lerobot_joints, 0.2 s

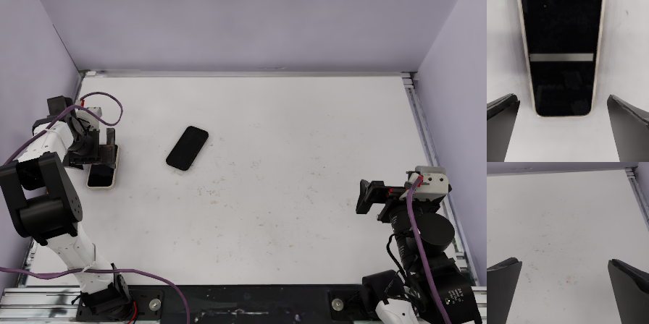R joints 14 14 40 -34 15 6, 194 -295 266, 99 -2 -14, -3 -100 -5, 86. L joints 19 108 77 -39 6 14, 374 421 53, 36 1 -93, 5 -100 1, 86. Camera -153 1 944, 51 0 -86, 0 -100 -1
{"right_j1.pos": 14.3, "right_j2.pos": 14.5, "right_j3.pos": 39.6, "right_j4.pos": -33.9, "right_j5.pos": 15.3, "right_j6.pos": 5.8, "right_grip.pos": 100, "left_j1.pos": 19.0, "left_j2.pos": 107.7, "left_j3.pos": 76.8, "left_j4.pos": -39.3, "left_j5.pos": 6.3, "left_j6.pos": 14.5, "left_grip.pos": 100}

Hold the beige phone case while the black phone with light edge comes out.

{"right_j1.pos": 14.3, "right_j2.pos": 14.5, "right_j3.pos": 39.6, "right_j4.pos": -33.9, "right_j5.pos": 15.3, "right_j6.pos": 5.8, "right_grip.pos": 100, "left_j1.pos": 18.9, "left_j2.pos": 109.0, "left_j3.pos": 74.1, "left_j4.pos": -35.1, "left_j5.pos": 5.4, "left_j6.pos": 14.6, "left_grip.pos": 100}
